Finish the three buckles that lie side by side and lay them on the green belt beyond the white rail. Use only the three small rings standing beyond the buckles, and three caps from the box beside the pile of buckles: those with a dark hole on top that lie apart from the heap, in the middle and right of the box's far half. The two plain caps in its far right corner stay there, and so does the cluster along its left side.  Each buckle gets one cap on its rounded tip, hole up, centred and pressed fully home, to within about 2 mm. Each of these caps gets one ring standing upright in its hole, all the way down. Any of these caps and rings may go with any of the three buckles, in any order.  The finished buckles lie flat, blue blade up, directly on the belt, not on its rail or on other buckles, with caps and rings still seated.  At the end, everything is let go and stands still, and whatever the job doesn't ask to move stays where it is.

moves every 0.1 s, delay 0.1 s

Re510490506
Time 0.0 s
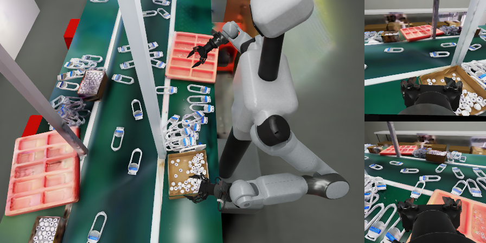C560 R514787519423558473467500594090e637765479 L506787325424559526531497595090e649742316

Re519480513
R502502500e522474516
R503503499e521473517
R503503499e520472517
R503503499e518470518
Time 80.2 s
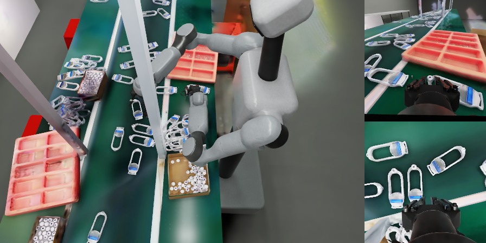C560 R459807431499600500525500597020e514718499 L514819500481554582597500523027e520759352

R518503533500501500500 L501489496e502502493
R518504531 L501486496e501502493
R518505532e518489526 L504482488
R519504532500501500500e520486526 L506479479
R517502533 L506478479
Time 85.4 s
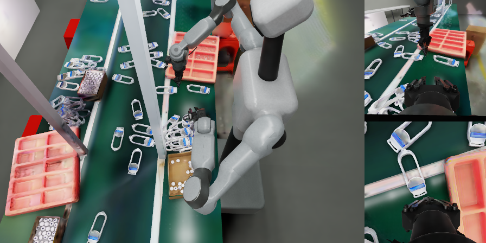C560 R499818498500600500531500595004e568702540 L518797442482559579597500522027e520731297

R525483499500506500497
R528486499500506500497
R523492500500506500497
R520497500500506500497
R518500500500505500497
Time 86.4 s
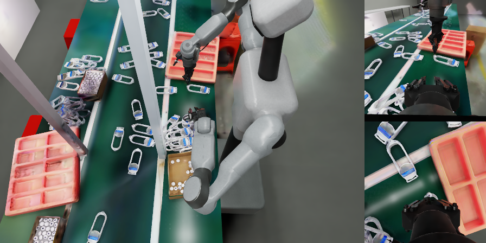C560 R514813498499600501546500589004e582700542 L518797442482559579597500522027e520731297

R507500499
R507500500500502500497
R507501499
R507501499
R504500500
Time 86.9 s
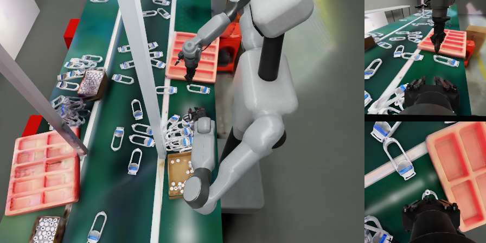C560 R517813498499600501548500587004e585700542 L518797442482559579597500522027e520731297

R502500500
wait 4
R496500502
R492501503
R491501504
R494501502
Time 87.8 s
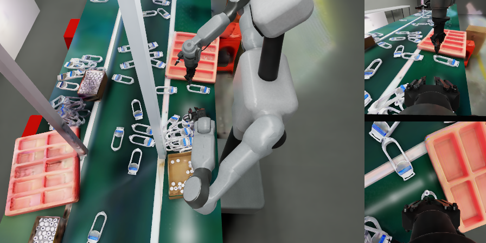C560 R516814498500600501548500587004e584700542 L518797442482559579597500522027e520731297

R495502502
R496503501
R498504501
R500505500
R500505501
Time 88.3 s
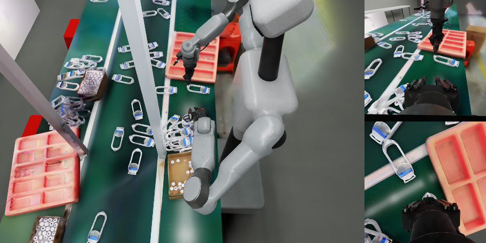C560 R515815499499600500548500588004e583700542 L518797442482559579597500522027e520731297

R499505501
R499505501
R500505501
R501504501
R501504501
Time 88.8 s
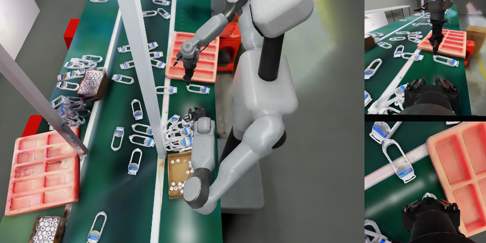C560 R514816499499600500548500588004e582700542 L518797442482559579597500522027e520731297

R501504501
R501504501
R501504501
R501504501
R501504501
R501504501
R501504501
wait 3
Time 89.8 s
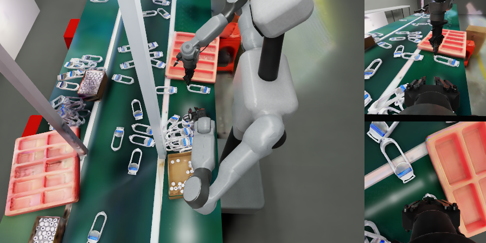C560 R515817499500600500548500588004e582700542 L518797442482559579597500522027e520731297

R500500500500501500517
R500500500500501500517
R500500500500500500513
hold
hold
hold
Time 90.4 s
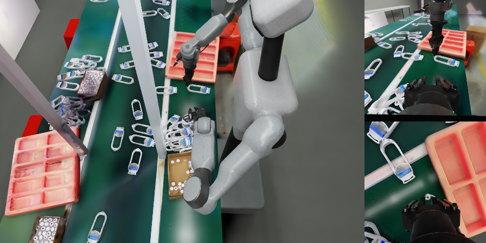C560 R514817499499600500549500587019e582700542 L518797442482559579597500522027e520731297

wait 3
R501495500
R501490500
R502490498500493500500
R504494496500485501500
R505496495500483501500
R507497494499483500500
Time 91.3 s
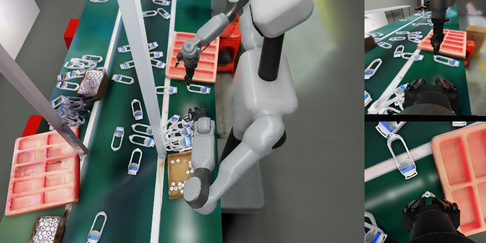C560 R516814498500600501536499593019e584700542 L518797442482559579597500522027e520731297

R516499488499488500500
R526501482500493500500
R521502486500497500500
R518509488
R518516488
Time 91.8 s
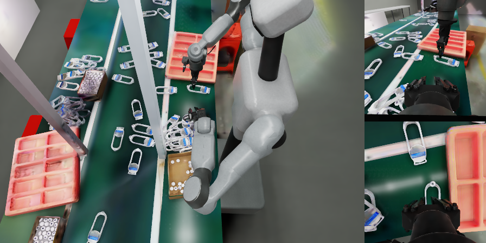C560 R524815492498600501521499598019e587699542 L518797442482559579597500522027e520731297

R516516489
R508512495
R501508499
R500506500
R500503500500500500481
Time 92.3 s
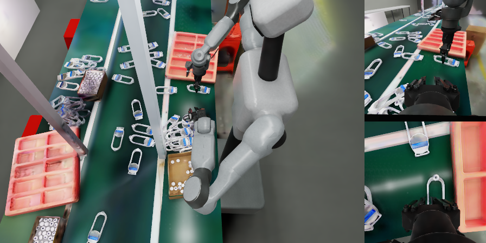C560 R528821490499600500521500598019e585700542 L518797442482559579597500522027e520731297

R500501500500500500481
R499500500500500500490
hold
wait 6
R500496500
R500492500
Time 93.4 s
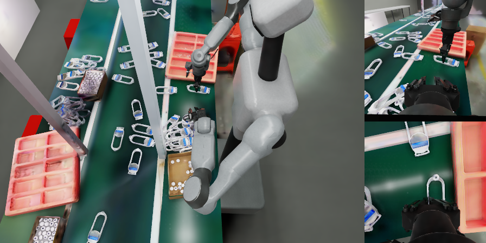C560 R528821490500600500520500598005e585700542 L518797442482559579597500522027e520731297

R499483501
R499475500
R498469500
R498465500
R497478500
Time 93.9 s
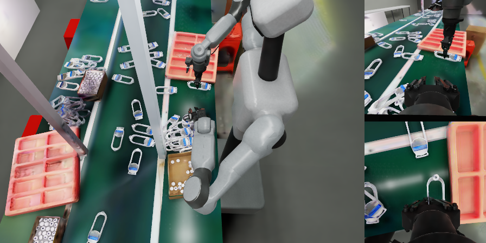C560 R529809490501600500520499598005e590699542 L518797442482559579597500522027e520731297

R496492500
hold
hold
R487500494500505500496
R472500489500510500496
R465500487500509501496
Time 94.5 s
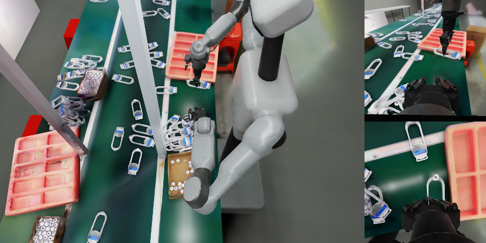C560 R525807488500600500527500596005e589699542 L518797442482559579597500522027e520731297

R465500487500508501496
R465501486500509500496
R465501487500509500496
R465500487501509500496
R464500486501510500496
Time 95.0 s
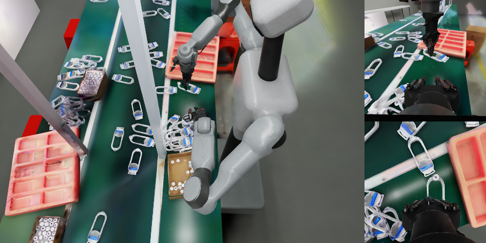C560 R509808482500600500544500590005e569701540 L518797442482559579597500522027e520731297

R465500485500509501496
R466501486500509501496
R465501486500510500496
R466501487500510500496
R468503484500510500496
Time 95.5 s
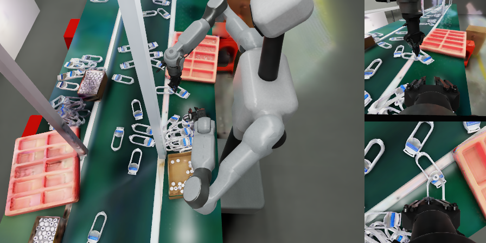C560 R491807476499600501560500580005e553704535 L518797442482559579597500522027e520731297

R469504483500511500496
R469503483499510500496
R468502484499510500496
R467502484499510500496
R468502484499509500496
